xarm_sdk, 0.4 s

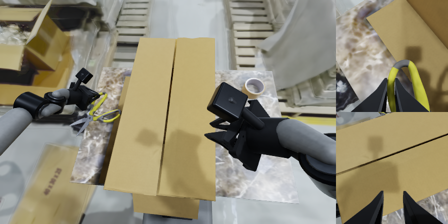R 319 -74 394, 27 62 -73, 91 -41 0, 25. L 529 352 148, 51 -34 -79, -59 -80 -4, 10. Camera 212 -12 729, 40 9 -91, 7 -99 -7
right.set_servo_cartesian([319.1, -74.5, 394.5, -179.6, -42.8, 65.8])
right.set_gripper_position(234)
left.set_servo_cartesian([528.8, 351.8, 147.6, -177.3, -37.5, -38.0])
left.set_gripper_position(92)

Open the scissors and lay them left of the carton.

right.set_servo_cartesian([319.2, -74.5, 394.4, -179.7, -42.8, 65.9])
right.set_gripper_position(237)
left.set_servo_cartesian([531.4, 353.0, 78.2, -176.9, -37.1, -31.9])
left.set_gripper_position(0)
